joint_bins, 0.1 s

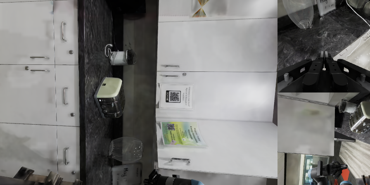R joints -225 -132 140 -139 -116 26, 248 -213 399, 11 -73 -68, -99 -15 0, 1. Camera 194 561 394, 67 -73 -9, 8 -5 100

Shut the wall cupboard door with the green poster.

134 129 127 129 124 132 1
